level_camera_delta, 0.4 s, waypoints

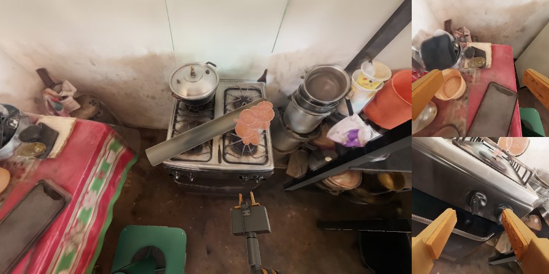R 160 789 95, 4 32 95, 89 -45 11, 41. L -906 403 74, 3 65 76, 100 1 -5, 72. Camera 867, -2 90 44, 100 2 0

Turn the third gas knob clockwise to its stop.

R502545513536503508499 L500500500
